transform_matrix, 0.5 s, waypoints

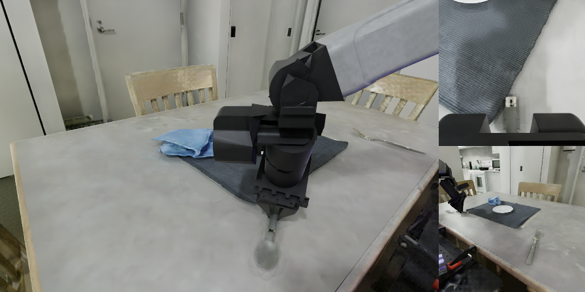R 363 236 14, 26 -45 -85, -87 -50 -1, 11. Camera 197 522 314, 66 -59 -47, -65 -76 5
matrix: 0.422 -0.868 0.262 0.363 -0.742 -0.497 -0.450 0.236 0.520 -0.005 -0.854 0.014; gripper: 0.011

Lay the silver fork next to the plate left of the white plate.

matrix: 0.436 -0.868 0.238 0.360 -0.750 -0.497 -0.437 0.238 0.497 0.012 -0.868 0.068; gripper: 0.000
